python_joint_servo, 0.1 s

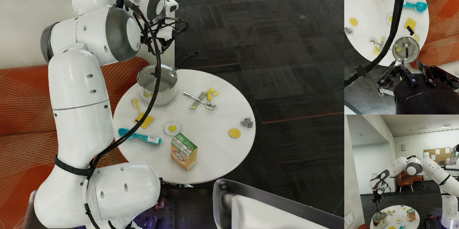R joints 12 42 -26 -85 21 125 -11, 714 -101 256, 3 0 -100, 16 99 1, 49. Camera -302 -147 1125, 62 -1 -78, -2 -100 0
arm.servo_j([0.208, 0.741, -0.452, -1.489, 0.359, 2.181, -0.196])
arm.gripper.move(0.049)

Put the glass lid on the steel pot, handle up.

arm.servo_j([0.210, 0.739, -0.454, -1.489, 0.354, 2.174, -0.192])
